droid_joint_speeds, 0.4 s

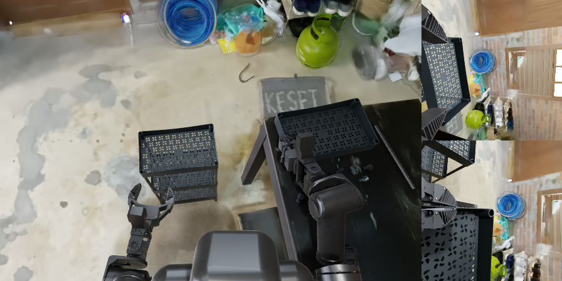R joints -5 -14 -6 -138 -28 81 -4, 504 -224 826, 82 18 -55, 19 -98 -4, 3. L joints 45 12 6 -146 11 23 -3, 368 222 812, 95 -17 -27, -17 -99 1, 94. Camera 51 35 1885, 40 0 -92, -3 -100 -1

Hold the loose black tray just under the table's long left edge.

[0.00, 0.00, 0.00, 0.00, 0.00, 0.00, 0.01, 1.00, 0.00, 0.00, 0.00, 0.00, 0.00, 0.00, 0.00, 0.00]
